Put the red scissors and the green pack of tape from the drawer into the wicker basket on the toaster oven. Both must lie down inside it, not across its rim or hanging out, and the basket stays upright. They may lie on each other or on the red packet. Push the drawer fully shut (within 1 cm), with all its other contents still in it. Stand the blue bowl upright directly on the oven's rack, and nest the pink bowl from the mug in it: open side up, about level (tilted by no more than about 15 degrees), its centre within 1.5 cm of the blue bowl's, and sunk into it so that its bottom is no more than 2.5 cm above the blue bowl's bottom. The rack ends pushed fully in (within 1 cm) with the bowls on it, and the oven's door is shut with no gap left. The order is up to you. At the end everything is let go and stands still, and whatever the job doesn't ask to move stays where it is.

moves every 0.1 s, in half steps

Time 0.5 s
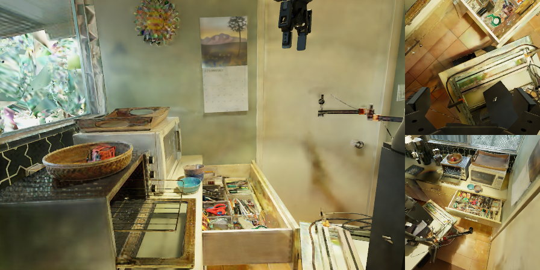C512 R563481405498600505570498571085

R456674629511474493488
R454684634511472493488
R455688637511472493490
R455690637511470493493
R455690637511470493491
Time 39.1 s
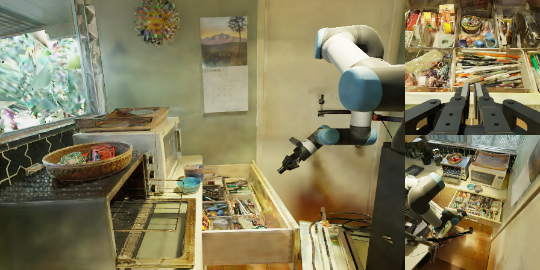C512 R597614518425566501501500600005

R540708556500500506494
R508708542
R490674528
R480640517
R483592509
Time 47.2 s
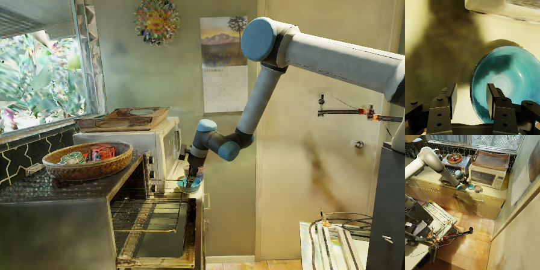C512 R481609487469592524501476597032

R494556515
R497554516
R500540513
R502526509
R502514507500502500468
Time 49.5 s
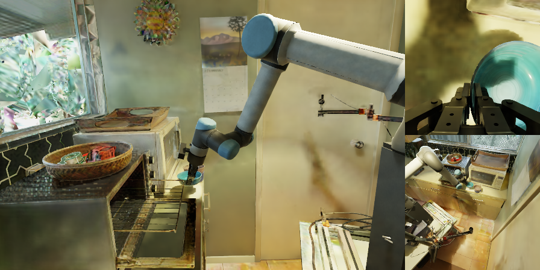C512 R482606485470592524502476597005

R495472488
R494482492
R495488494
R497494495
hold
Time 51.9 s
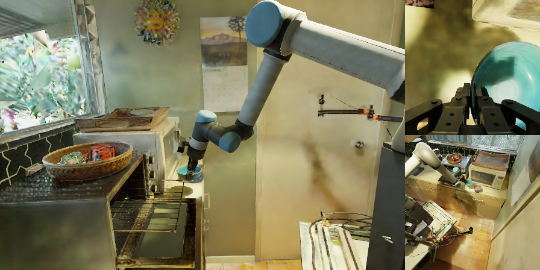C512 R482597480470592524502476597005

R501326392
R495328361499500502496
R490338338
R479368312499498504496
R471394295498498506496
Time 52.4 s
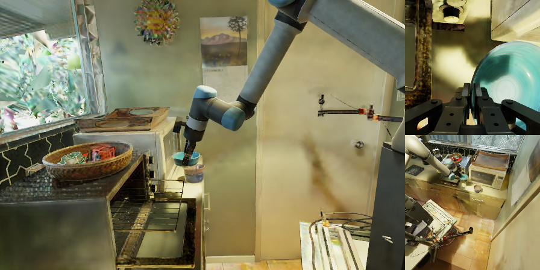C512 R481574460469592523502476597004

R460430282498498506496
R454456274498498508496
R451476271498498508496
R448488268498498508496
R448494274498498508496
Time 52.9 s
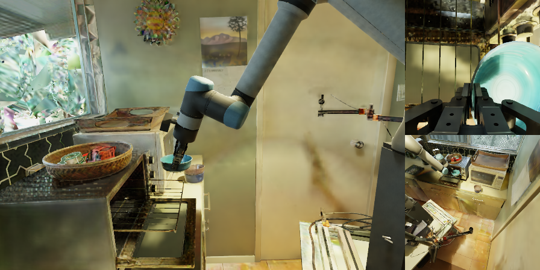C512 R474568427466591522502477597004

R448496280498498506496
R458500317
R467502352499498504496
R480502400
R489502438
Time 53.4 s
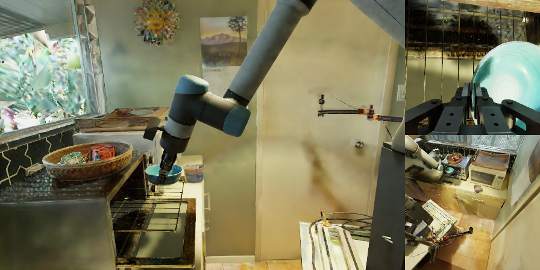C512 R468568402463591521502478598004

R496500465
R497500482
R498500491
hold
hold
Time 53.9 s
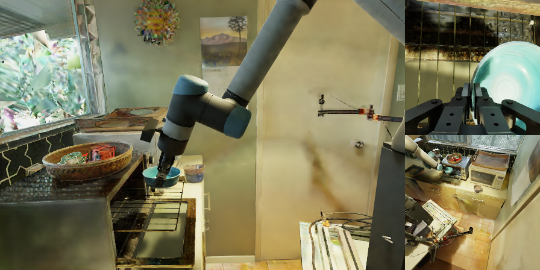C512 R467568398463591521501478598004

R501500504
R503500505
R503500505
R501500504
R501500504
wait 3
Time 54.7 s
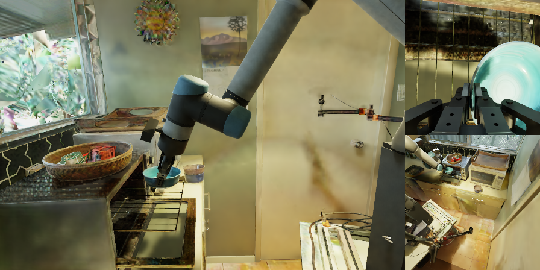C512 R467568399463591521501478598004

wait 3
R492514493
R483530489
R472556481
R463576477
R466578480
R472574483
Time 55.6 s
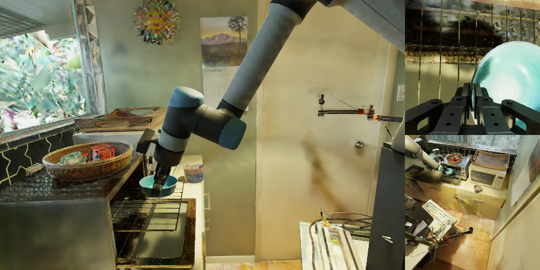C512 R464576397463591520501479598004

R481554488
R488534492
R492520493502500501521
R495510494502500501521
R497506495502500501521
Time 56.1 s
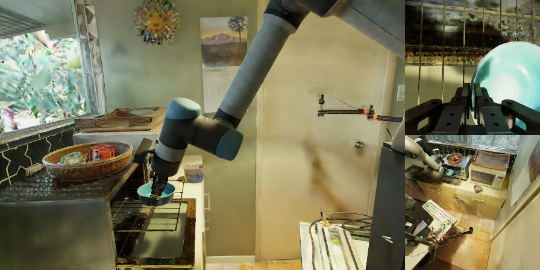C512 R462581396463591521501478598008

R497502495500500500521
R497502497500500500514
hold
hold
hold
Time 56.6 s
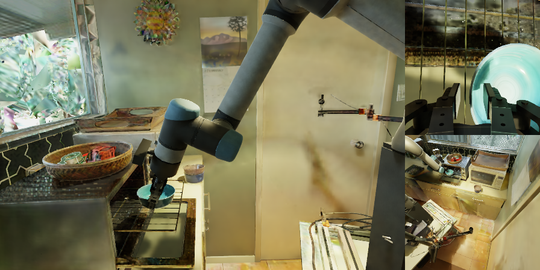C512 R461581396463591521501478598026

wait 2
R503482497
R505464491
R507426490
R510392486
R518396532501500498500
R524412580
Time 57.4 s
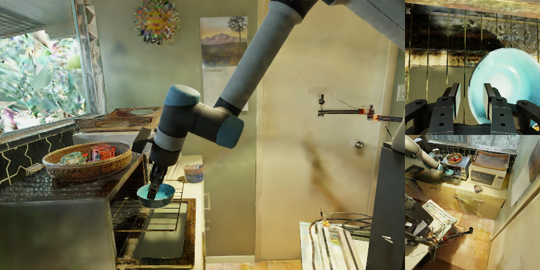C512 R463572395464591521501478598026

R532438637501500496500
R538462682
R544476711503502497500
R546484726503502497500
R547494735501502496505
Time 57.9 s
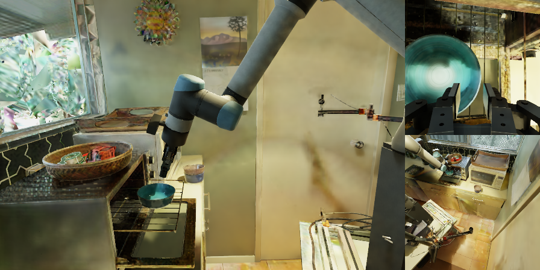C512 R468567421466592522501477597026

R548500738501502496505
R548512738499502496505
R548522738499502496505
R549538736
R550550734497500497500
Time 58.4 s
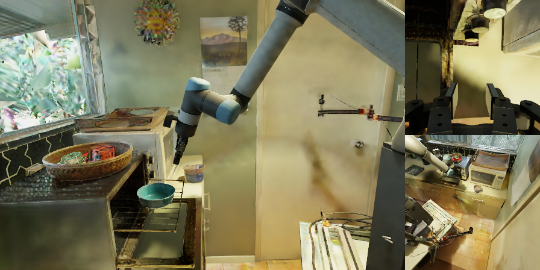C512 R475569456469592522501477597031

R548564731
R549576729495500496500
R548588725492500498500
R547596721492502498500
R546602710492502498500
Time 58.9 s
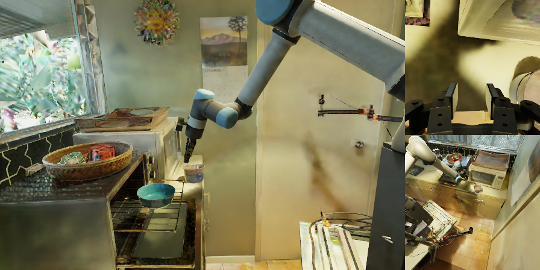C512 R481581489470593519501480598031

R545604701492502498500
R537590665492500498500
R532574632494500498500
R522550588
R515530555
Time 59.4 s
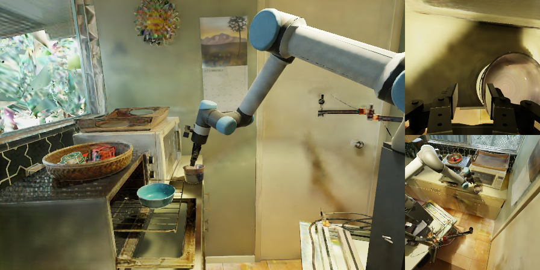C512 R486593512471594516501483599031

R510516530
R506508516
R504502507
hold
hold
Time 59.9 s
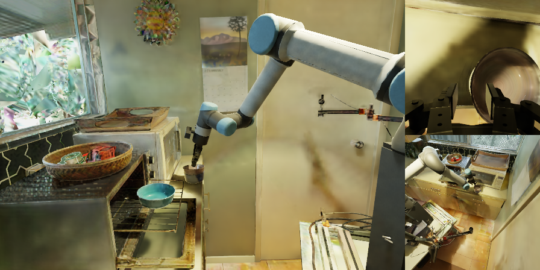C512 R487595515471594516501484599031

R499496496
R499498496
R499496496
R497496497
R497494497
R496494499
R496494499
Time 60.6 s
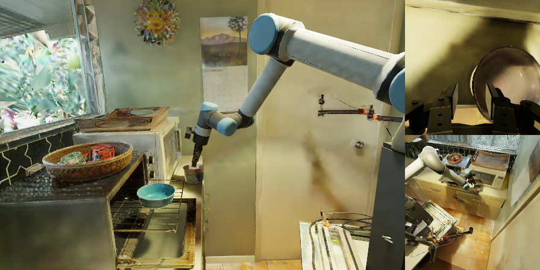C512 R487595515471595516501484599031

R498496501
hold
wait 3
R496514505
R495530509
R495548511
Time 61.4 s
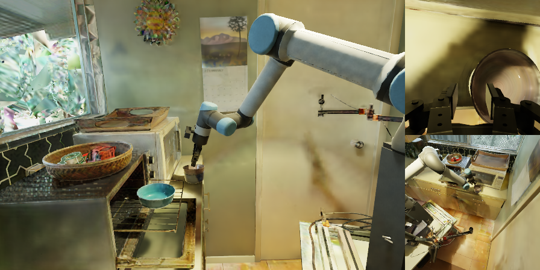C512 R487595515471594516501484599031

R495566511
R499570510
R502570509
R503554505
R505540504
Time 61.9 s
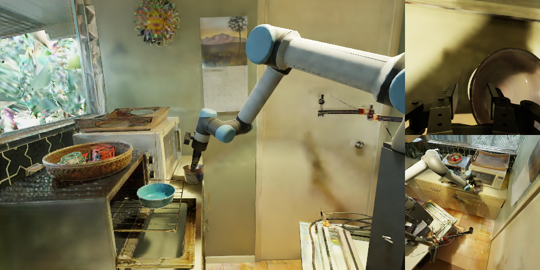C512 R485603517471594516501483599031

R506526502498500499469
R506520502498500499469
R506514502498500499469
R504508501
R504504501498500499479
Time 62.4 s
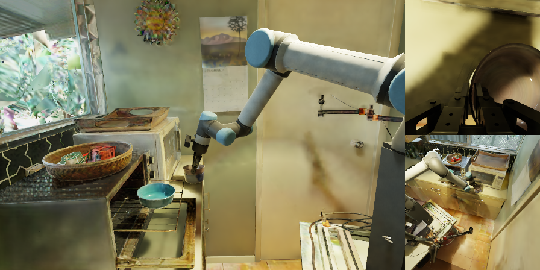C512 R486606517471594516501484599005

R502500501498500499494
hold
hold
hold
hold
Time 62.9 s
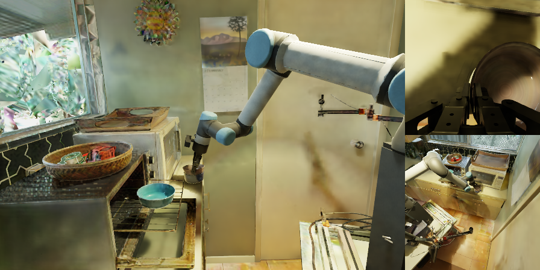C512 R486606517471595515501485599004

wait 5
R500486500
R500476500
R499448504
R498420508
R495414509
R495416509
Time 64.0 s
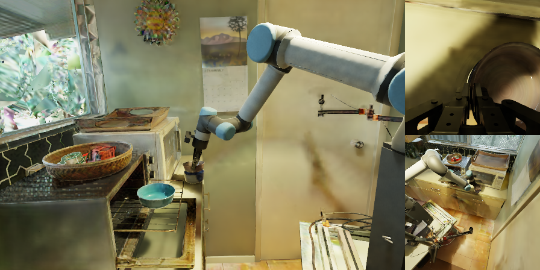C512 R486600518472595514501485599004

R496436507
R496454505
R497470503
R497478503
R497484503
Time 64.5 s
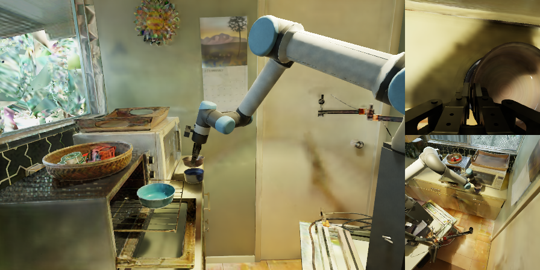C512 R486594518472595514501485599004

R498490501
R498496501
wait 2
R500504500
R500504500
R500504500
R500504500
R500504500
R501504498
R501504498
R501504498
hold
